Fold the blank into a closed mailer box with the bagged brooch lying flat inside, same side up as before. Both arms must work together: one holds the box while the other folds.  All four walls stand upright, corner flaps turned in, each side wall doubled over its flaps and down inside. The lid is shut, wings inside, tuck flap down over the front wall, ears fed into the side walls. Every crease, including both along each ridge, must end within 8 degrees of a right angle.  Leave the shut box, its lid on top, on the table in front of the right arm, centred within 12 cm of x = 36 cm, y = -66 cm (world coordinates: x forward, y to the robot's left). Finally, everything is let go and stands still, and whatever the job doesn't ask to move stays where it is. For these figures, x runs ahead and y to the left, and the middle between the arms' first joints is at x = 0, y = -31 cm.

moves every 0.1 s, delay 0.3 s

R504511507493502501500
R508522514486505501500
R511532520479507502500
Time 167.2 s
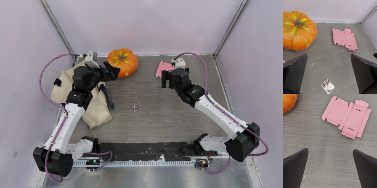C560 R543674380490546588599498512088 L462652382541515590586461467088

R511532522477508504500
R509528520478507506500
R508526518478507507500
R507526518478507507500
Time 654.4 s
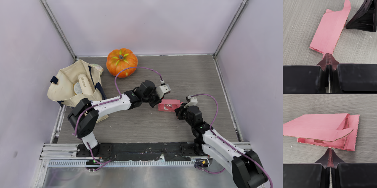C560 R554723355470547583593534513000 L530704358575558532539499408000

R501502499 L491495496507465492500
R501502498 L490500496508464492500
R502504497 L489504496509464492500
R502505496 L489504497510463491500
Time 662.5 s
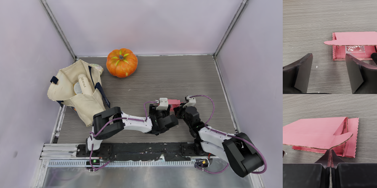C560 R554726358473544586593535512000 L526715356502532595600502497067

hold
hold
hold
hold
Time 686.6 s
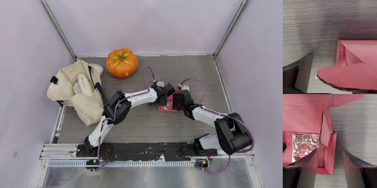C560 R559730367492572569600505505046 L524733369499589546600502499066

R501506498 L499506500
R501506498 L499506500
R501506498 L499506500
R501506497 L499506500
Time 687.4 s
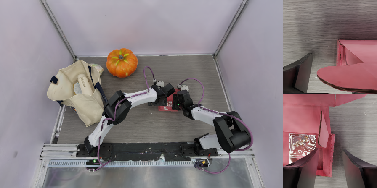C560 R559731368494572569600504505046 L524733369499589546600502499066

L499506500
L499506500
L499506500
R500501500499501499460 L499506500
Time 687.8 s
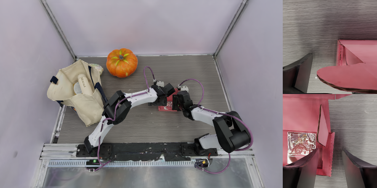C560 R559732367494572569600503505046 L524733369499589546600502499066

R500501500500501499460 L499506500
R500500500500502499465 L499506500
R499499499499501499492 L499506500
R498499499499500500492 L499506500
R498499499499500500493 L498506499
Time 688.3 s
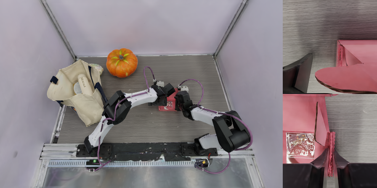C560 R560732367496572569600502503008 L525733369499589546600501499066

R498499499 L498506500
L498506500
L498506500
L498506499
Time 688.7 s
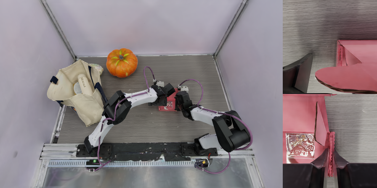C560 R560732367497572569600502503008 L525733369499589546600501499066

L498506500
L498506500
L498506500
L498506499
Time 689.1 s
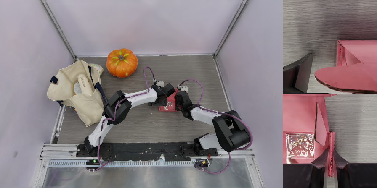C560 R560732367497572569600502502008 L525733369499589546600501499066

L498506500
R499500500500499500514 L498506500
R499500500500499500513 L498506500
R499500500500499501511 L498506500
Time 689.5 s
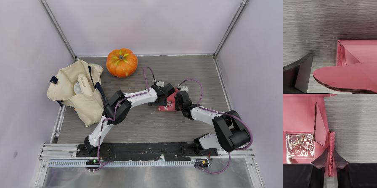C560 R560732367497572569600501502008 L525733369499589546600501499066

R500499502 L498506500
R501499502 L498506500
R501499502 L498506499
R501499502 L498506500
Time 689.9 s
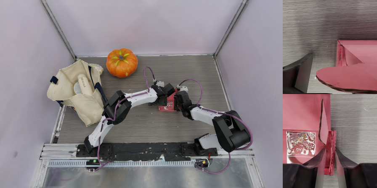C560 R559732366497573568600501504020 L525733369499589546600501499066

R501499502 L498506500
R501499502 L498506500
R501499502 L498506500
R502499502 L498506500
R502499502 L498506499
R502499502 L498506499
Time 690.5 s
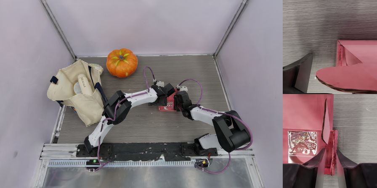C560 R559732366495573568600503505020 L525733369499589546600501499066

R502500501 L498506500
R502500500 L498506499
R502500500 L498506499
R502501500 L498506500
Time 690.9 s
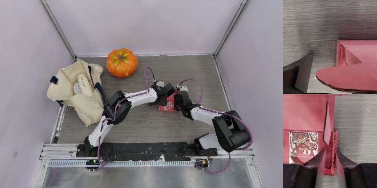C560 R558732367494573568600503505020 L525733369499589546600501499066

R502501499 L498506500
R502501499 L498506499
R502501499 L498506499
L498506499
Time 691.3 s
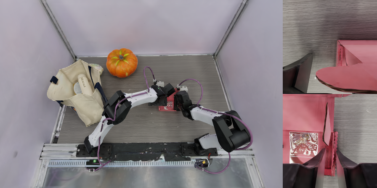C560 R558732367494572569600503505020 L525733369499589546600501499066

L498506499
L498506500
L498506500
R501499499500498503500 L498506499
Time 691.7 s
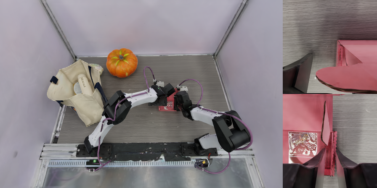C560 R559732367495572569600503504020 L525733369499589546600501499066

R501498499499496506500 L498506499
R500492499499496506500 L498506499
R496487499499496506500 L498506500
R493483497499495504500 L498506500
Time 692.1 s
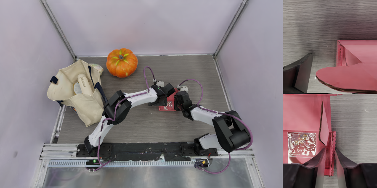C560 R560732367495572569600503503020 L525733369499589546600501499066

R494482496498496502500 L498506499
R494480497497496501500 L498506499
R494478500498497501500 L498506499
R494483501498497501500 L498506500
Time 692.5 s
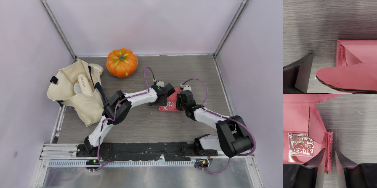C560 R561729367492571570600507504020 L525733369499589546600501499066

R495490499497497501500 L498506499
R495496498497497501500 L498506499
R494497499497497501500 L498506499
R494495502498498502500 L498506499
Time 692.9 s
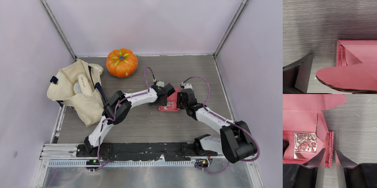C560 R561724367492570570600507505020 L525733369499589546600501499066

R494495502499498502500 L498506500
R494495503 L498506499
R496498501 L498506500
R498500500 L498506499
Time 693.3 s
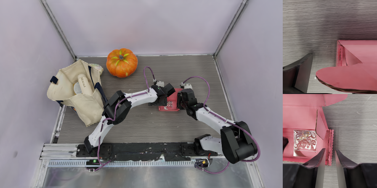C560 R561724366491572569600507505020 L525733369499589546600501499066

L498506499
L498506500
L498506499
L498506499
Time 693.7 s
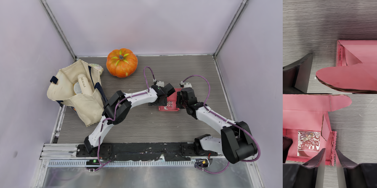C560 R560722366489572569599508507020 L525733369499589546600501499066

L498506500
L498506500
L498506499
R502504501505503497500 L498506500
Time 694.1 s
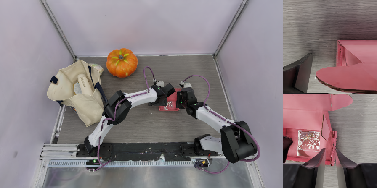C560 R560723366489572568599508507020 L525733369499589546600501499066

R504507502510507494500 L498506499
R504513502512507493500 L498506500
R505519500511507494500 L498506499
R507518502510507495500 L498506500
R506511504509507497500 L498506499
R503507504508505498500 L498506500
R502506503506504499500 L498506499
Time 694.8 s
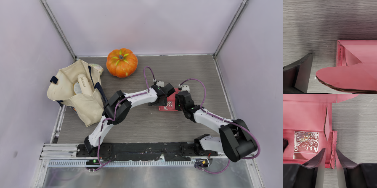C560 R560727366495568573600502505020 L525733369499589546600501499066

R503509500504504499500 L498506499
R503512498503503498500 L498506500
R502511496502503498500 L498506499
R501509496502503497500 L498506500
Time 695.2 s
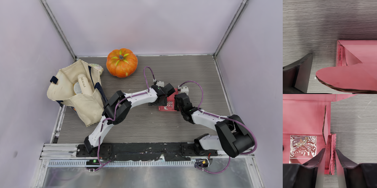C560 R560728368499564577600499503020 L525733369499589546600501499066

R502505496502503498500 L498506500
R504504497502503499500 L498506499
R505503497502503500500 L498506499
R505503497502503500500 L498506499
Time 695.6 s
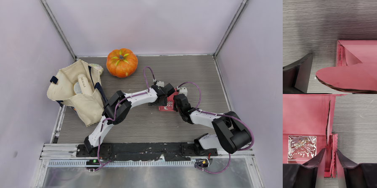C560 R559731368500564577600497503020 L525733369499589546600501499066

R505504496501503500500 L498506500
R505504496 L498506500
R503503497 L498506499
L498506499
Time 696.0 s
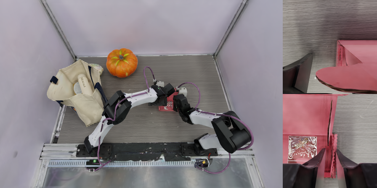C560 R559731368501563578600496502020 L525733369499589546600501499066

L498506499
L498506499
L498506500
R498500499500499498500 L498506499
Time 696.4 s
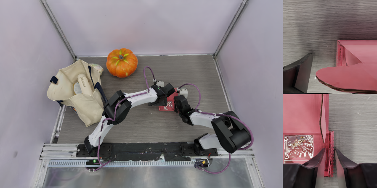C560 R560732367503562578600496500020 L525733369499589546600501499066

R498500499500499495500 L498506499
R497500500500499494500 L498506499
R498500500500500492500 L498506499
R500500502499501494500 L498506499
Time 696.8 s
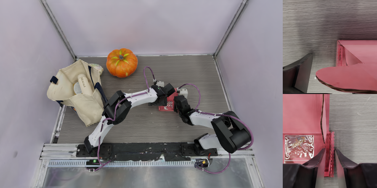C560 R560731367503562578600496500020 L525733369499589546600501499066

R501499502499501495500 L498506499
R501500502498500497500 L498506500
R501500502498500497500 L498506500
R501500502498500498500 L498506500
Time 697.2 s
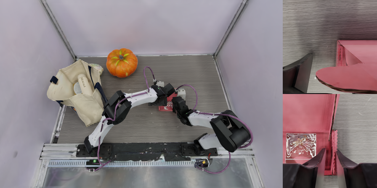C560 R559732367505561579600491500020 L525733370499589546600501499066

L498506499
L498506499
L498506499
L498506500
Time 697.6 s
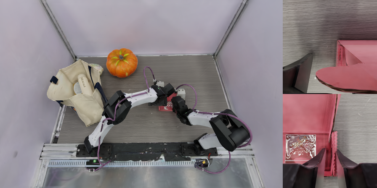C560 R559731367506561579600490500020 L525733370499589546600501499066

L498506500
L498506499
R500500500500499500480 L498506499
R499500500500499500480 L498506499
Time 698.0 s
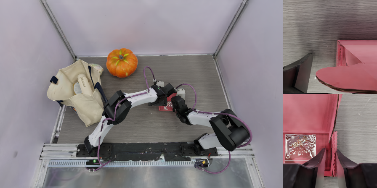C560 R559731367507562578599489500020 L525733370499589546600501499066

R499500500500499500488 L498506499
R497500500500499501493 L498506499
R498500500500499501493 L498506499
R498500500500499501493 L498506499
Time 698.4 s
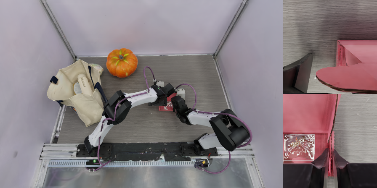C560 R560732367508562578599488500008 L525733370500589546600501499066

L498506499
R497500500 L498506499
R498500500 L498506499
L498506499
L498506499
L498506499
L498506499
L498506499
L498506499
L498506499
R498500500 L498506499
R498499500501500499493 L498506499
R498500500500500498493 L498506499
L498506499
L498506499
L498506499
L498506499
L498506499
L498506499
L498506499
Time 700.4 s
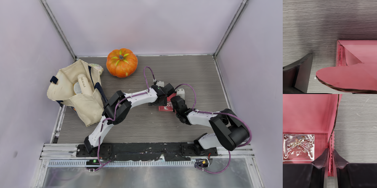C560 R560732367509561578599486500008 L525733370500589546600501499066

L498506499
R498499500500500500517 L498506499
R498499500500500500517 L498506499
R498500500500500500515 L498506499
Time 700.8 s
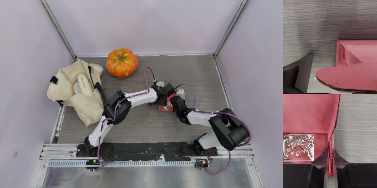C560 R560732367509561578599486500008 L525733370500589546600501499066

R503501499 L498506499
R503501499 L498506499
R503500499 L498506499
R503501499 L498506499
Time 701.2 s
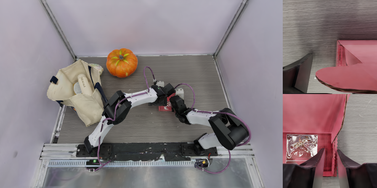C560 R558731367508562578599487501023 L525733370500589546600501499066

R504500499501501503500 L498506499
R505500499501501506500 L498506499
R505500499501501509500 L498506499
R505500499501501512500 L498506499
R505499499502502510500 L498506499
R503499499502501507500 L498506499
R502499499502501505500 L498506499
